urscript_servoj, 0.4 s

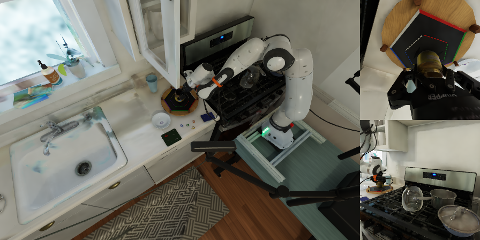R joints 27 30 11 -119 9 178 -18, 424 -563 77, 36 -34 -87, 71 70 2, 73. Camera 867 132 1056, -28 -44 -85, -84 54 0
servoj([0.4669, 0.5207, 0.1843, -2.0786, 0.1510, 3.1085, -0.3113])
rq_move(42)

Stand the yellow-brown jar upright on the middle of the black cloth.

servoj([0.4650, 0.5069, 0.1864, -2.1003, 0.1523, 3.1454, -0.3265])
rq_move(160)
